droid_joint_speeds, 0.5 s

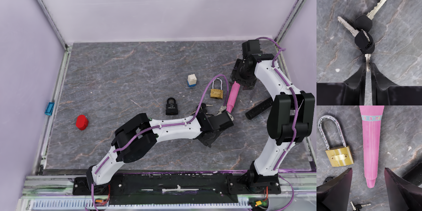R joints 3 106 84 -46 6 24, 408 -289 100, 39 -8 -92, -36 -93 -7, 50. L joints -69 126 95 -37 -10 -20, 185 -136 18, 29 -28 -92, -74 -67 -2, 6. Camera -160 37 979, 47 3 -88, 0 -100 -3

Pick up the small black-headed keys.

[0.06, -0.15, -0.18, 0.15, -0.16, -0.08, 0.53, 0.07, -0.53, -0.28, -0.03, -0.16, 0.86, 1.00]
